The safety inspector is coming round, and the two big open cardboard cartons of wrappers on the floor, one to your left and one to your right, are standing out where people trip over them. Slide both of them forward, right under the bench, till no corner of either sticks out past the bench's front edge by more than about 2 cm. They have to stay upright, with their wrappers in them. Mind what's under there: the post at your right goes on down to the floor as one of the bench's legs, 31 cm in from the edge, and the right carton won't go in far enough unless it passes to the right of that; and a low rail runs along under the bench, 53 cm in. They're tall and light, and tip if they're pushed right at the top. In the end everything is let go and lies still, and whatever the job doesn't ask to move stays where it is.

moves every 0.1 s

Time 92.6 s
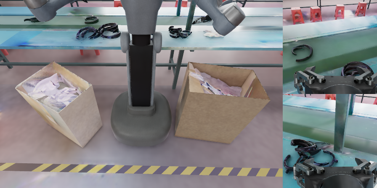C545 R613612566472557577594499534103e596560426 L388575570533558574592496461104e392545428

R499501494500501500460 L499503495500500500460
R498502488500502500460 L499506491500500500460
R497502486500502500460 L498509488499500500467e506477488
R497502486500502499470 L499509488499500500486e505470488
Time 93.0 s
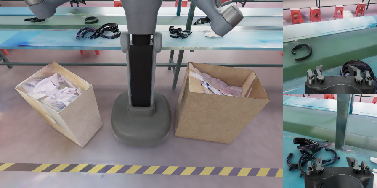C545 R612613562473557578595500533063e593559424 L388576567534558574592497460065e393542425

R498502488500502499482 L496509489498499500495
R498501488500502500492 L497507490
R498501487 L498507489e506482492
R497502486500502500500 L498509487e507478492
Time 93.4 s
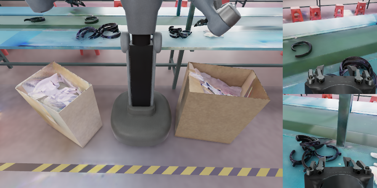C545 R611614556476557579595500530046e587558420 L387579562534558574592496461061e396534422

R497502486 L497511487498499500500
R497502486500502500500 L497509488
R498502486 L498508488
R497502486500502500500 L498509487499499500500e508489494
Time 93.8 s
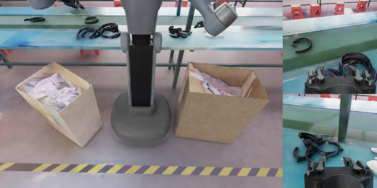C545 R610615551477556579596500528046e581556416 L386582558533559574592496462061e398532420

R498502485 L498509487e508488494
R497502485500502499500 L498509488498499500500
R498502486500503499500 L498509488
R497501486e491484490 L498508488
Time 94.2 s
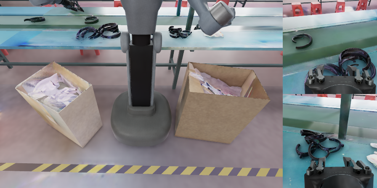C545 R608616545481556580597499524046e574553413 L385586553532560573593496462061e402528417

R497502486499502500500e495480491 L498508487499499500500
R496504485 L498509487
R496502486500502501500 L499509488498499500500
R497502485 L498508488
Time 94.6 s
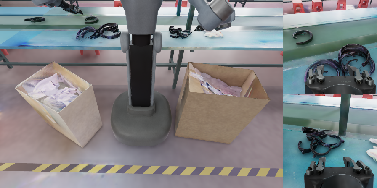C545 R607616539483557580598500521046e570547409 L385589549531561572593496464061e405527415

R496503485499502501500e496478492 L498508488
R497503486499502501500e500473492 L498509487499499500500
R495504485499502501500 L498509487
R496503485 L499508488498499500500
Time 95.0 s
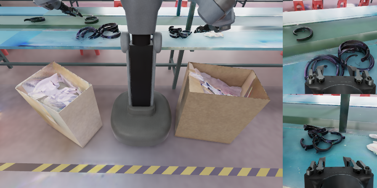C545 R606617534484557581598501518046e568540407 L384592544531562572593495464061e408527414

R497502485499502500500e498477495 L498508488
R497503486499502500500e503472496 L499508487499499500500
R495504485499502501500 L498509487499498501500
R496503485 L498509487
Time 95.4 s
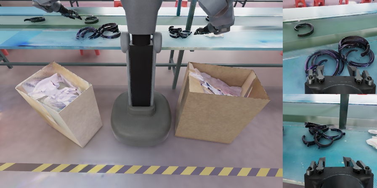C545 R605618528486557581599501516046e566532405 L383595539529563572594496466061e411526412

R497502485499502501500e502476498 L499508488498499500500
R498504485498502501500e507471499 L499508488
R497505484498502501500 L499508488498499500500
R497503485 L498508487
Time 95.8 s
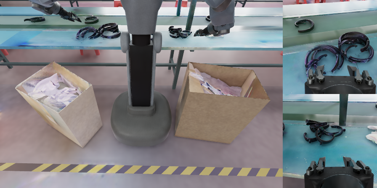C545 R604619523488558580599503513046e566525405 L382597536528565571594495467061e413525411

R499503488499502501500e507477501 L499506490
R499504487e512473503 L498507489499498500500
R497505484498501501500 L498508488
R499505483498503501500 L498509487498499501500
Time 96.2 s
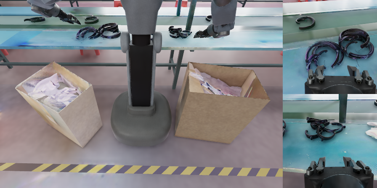C545 R602620517489559580599504511046e567516405 L381600531526566570595496469061e417524410

R499503484499503501500e499484501 L498508488
R498503485e503482502 L499507488498499500500
R498505484498502501500 L499508487498498500500
R499505484498503502500 L499509487
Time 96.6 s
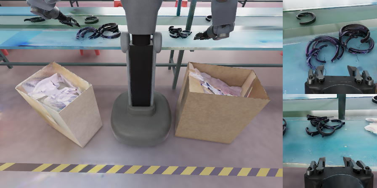C545 R601621512491560580600506507046e566511405 L381603526525568569595496470061e419523409

R499504484499503501500 L498508487499498501500
R499504484499502501500e501487502 L498508487
R498504484e504485503 L498508488498499500500
R499504483498502501500 L498508488498499500500e503491499
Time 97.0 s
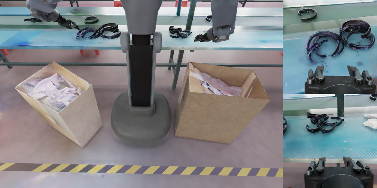C545 R600622506492560579600507505046e565507406 L380606522523569569596496471061e422523408

R499504483498503502500 L499508487498498501500
R499504484499502502500 L498508486498498501500
R499504484499502501500 L499508488
R499504484e502489503 L498508488498499500500
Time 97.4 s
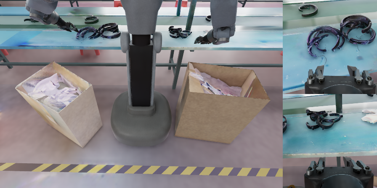C545 R600624500493561579600509502046e563505406 L379609517521570568596497473061e424521408

R498504484499502501500e505488503 L498508487498498500500
R498505483498502502500 L499508487498498501500
R499505484498502502500 L498508487
R499504484498502502500 L498508487499498501500
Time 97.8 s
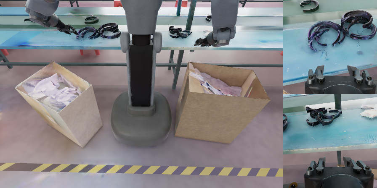C545 R598625494493562578599511499046e564502406 L379612513519572567597497475061e426520407

R499504484499502502500 L498508487e503492500
R499504484499502501500 L498508488498498500500e501491500
R499504483499502501500e501493502 L498508487497498500500
R498504483499502502500e503493502 L498508487
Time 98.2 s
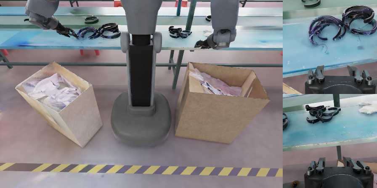C545 R598626489494562578599513497046e563501407 L378615508517573566597497477061e427518407

R499505483498502502500 L498508487498498501500
R498504485498502502500 L498508487
R498504484 L499507488498499501500
R498505483499502501500 L498508487498498501500
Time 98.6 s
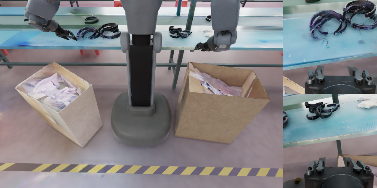C545 R596628483494563577599516494046e563500407 L377618503515575564598498479061e429518406

R499505483498502502500 L498508487
R499504485499502502500 L498508487499498501500e501492500
R499504484499502502500 L498508487498498501500e500491501
R499505484499502502500 L499508487497498500500
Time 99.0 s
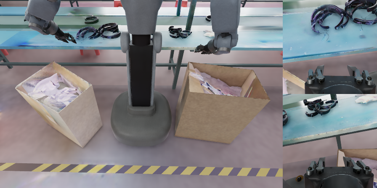C545 R596629478494564576598518492046e562499407 L376621499513576563598499481061e430516406

R499505484499502502500 L498507488
R499505484 L498508486498498501500
R498505484498502502500 L498508486
R499505485498502502500 L499507488499498501500
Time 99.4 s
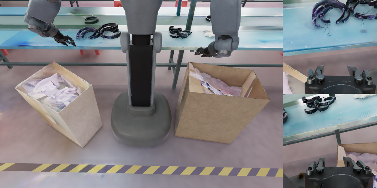C545 R595631472494565576597521489046e561500407 L376624494511578561599500483061e431515406

R498504485499502502500 L498508487498498501500e500493501
R499505484 L498508488e499492501
R498505484499502502500 L498507487498499501500
R499505484499502502500 L498508487498498501500
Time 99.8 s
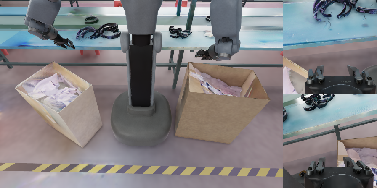C545 R594632466494566575596523487046e561501406 L375627489509580560599501485061e432514406

R498505484499502502500 L499508487498498501500
R499506484499502502500 L498508487498498501500
R499505485499502502500 L498507488e499494501
R499505485499502502500 L498507488499498501500e498493501
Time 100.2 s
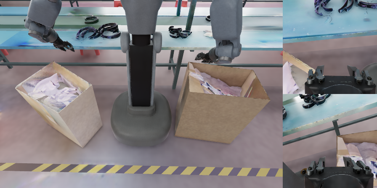C545 R593634460494566575595526485046e561502406 L374630485506581559599502487061e433513406

R498506485499502502500 L498508486498498501500
R498506485499502502500 L499508487498498501500
R498505485499502502500 L498507487498498501500
R499506485 L498507488498498501500
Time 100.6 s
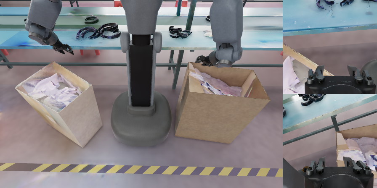C545 R592636455494567574594528482046e561503406 L373633480504582557599503489061e433512406

R499506485499502502500 L498508488
R498506485499502503500 L499508488498498501500e497495501
R498506484499502502500 L498508487498498501500e496493501
R499507485499501502500 L499507487498499500500
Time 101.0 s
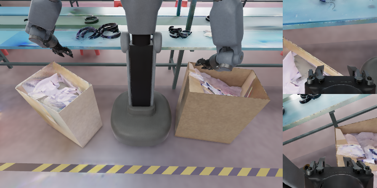C545 R591638449493567574593531480046e561505405 L373636475501584555600504492061e433511406

R498507485499501502500 L498507487498498500500
R498507485499502502500 L498507488
R498507485499502502500 L499508488499498501500
R498507486499502502500 L499508487498498502500
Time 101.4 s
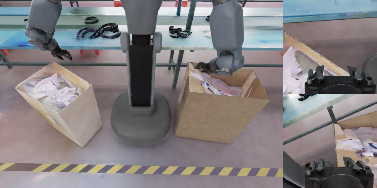C545 R590641444493568573591534478046e561508405 L372639470499585553600505494061e433512406

R499507486 L499507488e496494501
R498507486499502502500 L498507489499498501500e493493502
R498507485499502502500e505506500 L498508486498498500500
R498508485499502502500e506507500 L499508486498498500500
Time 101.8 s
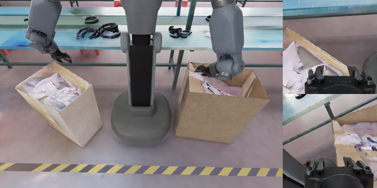C545 R589644439493568573590536475046e561511405 L371642465497586551600506496061e432511406

R498508486499501502500 L498507487498498501500
R498508486499501502500 L499507489
R499508486499502502500 L499508488498498501500e496497501
R499508486 L498508487498498501500e494496501
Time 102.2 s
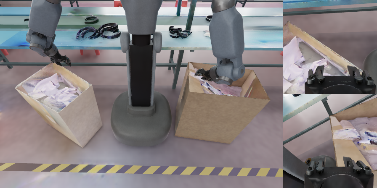C545 R588647434493568573588538473045e562514404 L371645461495587549600507498061e432511406

R498509486499502502500 L499507487498499501500
R498509487499502502500 L498507487
R498509487499502502500 L499507488498498501500
R498509487500502502500 L499508488498498501500
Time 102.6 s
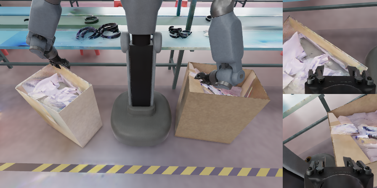C545 R587650429493568573587540471045e562518404 L370647456493588547600508499061e431511407

R498510487499502502500 L499508488499498501500e494497501
R498510487 L498507488499498501500e492496502
R497509487499502502500 L499507486498499501500
R498510488500502502500e507512501 L499507486498498501500
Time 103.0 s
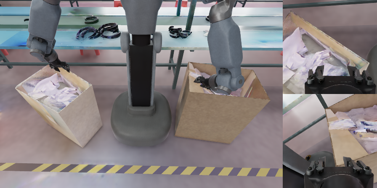C545 R586653425493569572585542468045e563523404 L369650451490589545599510501061e430511407

R498511488499502502500e508512502 L499508487
R497512488499502502500 L499508487498498501500
R497511488 L499507487e494498501
R497511488499502501500 L499507488498498501500e492497502
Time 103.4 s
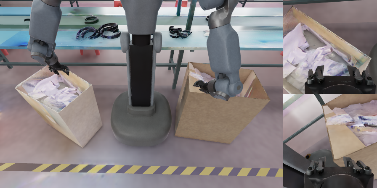C545 R585658421493569572583544466045e564529405 L369653447488589543599512504061e430512407

R498512488498503501500 L499507486
R497512490499503501500 L499507486498499501500
R497512491499502502500 L498508487498498501500
R497513490499502502500e505514503 L499508489
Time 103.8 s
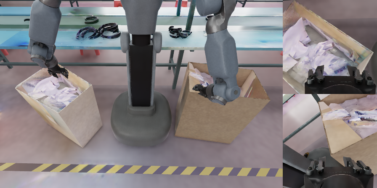C545 R584663417494569572581545463045e563534405 L368656442486590540599513505061e428512407

R498513490 L500508488499498501500e493500501
R497513491499502501500 L499507487498498501500e492498502
R498513492499503501500 L499507486
R496514493499503501500 L498507486498499501500
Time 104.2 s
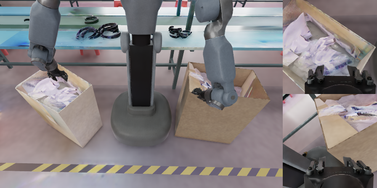C545 R583668414496570571579546460045e564540406 L367659437484591538599514507061e427513407

R496514493 L499508487498498501500
R496513493499502501500 L499507489
R497514494498503501500 L499507487498498501500e493501501
R497515495498503501500 L499508487e491500502
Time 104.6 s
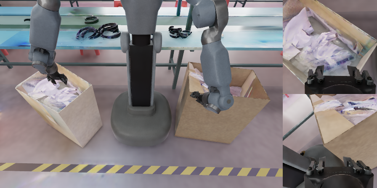C545 R582673412497571570578546457045e563546408 L367662433482592536598516509061e426514407

R497515496499503500500 L500507487498499501500
R496515497499503500500 L499507486
R496514496498502501500e502513505 L499507489499499501500
R497514497498502501500e504512505 L499507487499498501500
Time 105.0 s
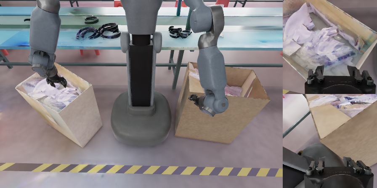C545 R580679412499572569575546453045e563552410 L366664428481592534598517510061e425516408

R498514498498502500500 L499508487498498501500e493502501
R498515499499503500500 L500508487e491502502
R497515499499503500500 L499507488499499501500
R497515499498503500500 L498507486498498501500
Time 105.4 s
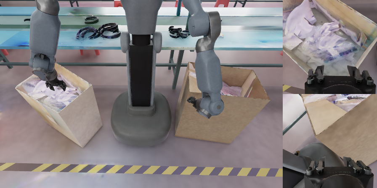C545 R580685412502573568574545450045e563557412 L365667423479592532598519511061e423517408

R497514500498503500500 L499507488
R496514501498503500500 L499507487499499501500
R496515501498503500500 L500508487498498501500e493504502
R496515501498503500500 L500508487e492503502
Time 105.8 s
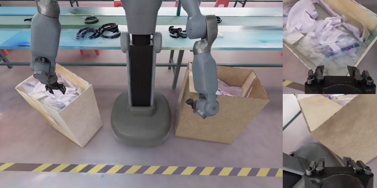C545 R579691413505575566572543446045e561561413 L365670418477593530597520513061e422520408

R496515502498503500500 L499507488499499501500
R495514503498503500500 L498507487498499501500
R496514503498503499500 L499507488498499501500
R495514505498503499500 L499507487
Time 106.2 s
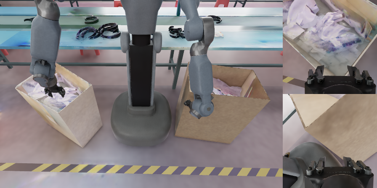C545 R578697413509577563570541441045e560563415 L364673413475593527597522514061e422522408

R495514506498503499500 L499508487499498501500
R495513506498503500500 L500508487e495505501
R496513507498503500500 L500507487498499501500e494505502
R496513508498503499500 L499507487
